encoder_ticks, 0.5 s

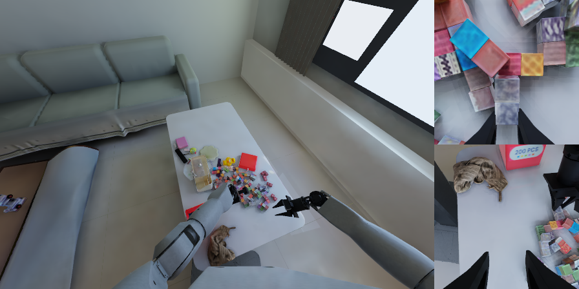R joints 4 -52 32 87 -5 16 60, 346 -249 229, -10 76 -64, 99 13 1, 34. L joints 19 3 -48 -43 -26 27 37, 472 -60 33, 7 -27 -96, -97 -25 0, 19. Torso joints -170. Base. Camera 162 59 1059, 61 0 -80, 0 -100 -1
2096,1458,2414,3041,1991,2231,2736,34,2263,2077,1505,1556,1755,2350,2466,19,-170,0,0,2048

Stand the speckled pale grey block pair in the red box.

2096,1460,2414,3041,1990,2231,2737,35,2179,2190,1536,1325,1797,2314,2509,12,-170,0,0,2048
